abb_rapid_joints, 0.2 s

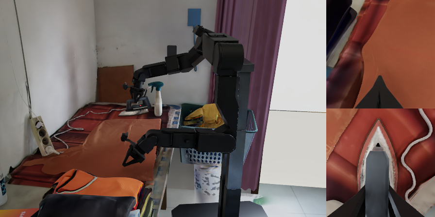R joints -22 57 26 -65 -54 36 61, 520 -498 84, 21 11 -97, 47 -88 0, 27. L joints 3 -9 1 92 3 0 -49, 567 271 50, 72 8 -69, 2 -100 -10, 0. Torso joints 0. Base. Camera 506 1587 787, -8 -94 -34, -100 8 0
T_ROB_R: MoveAbsJ [-22.0,57.5,25.9,-65.0,-53.6,35.8,61.2], vmax, fine, tool0;
T_ROB_R: g_MoveTo 27.3;
T_ROB_L: MoveAbsJ [2.6,-8.5,1.0,92.0,3.0,0.1,-48.7], vmax, fine, tool0;
T_ROB_L: g_MoveTo 0.0;
Set_torso [0.0];
Set_base [0.0,0.0,0.0];

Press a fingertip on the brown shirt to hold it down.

T_ROB_R: MoveAbsJ [-22.8,57.9,25.7,-65.6,-54.4,36.0,62.4], vmax, fine, tool0;
T_ROB_R: g_MoveTo 0.0;
T_ROB_L: MoveAbsJ [2.6,-8.5,1.0,92.0,3.0,0.1,-49.1], vmax, fine, tool0;
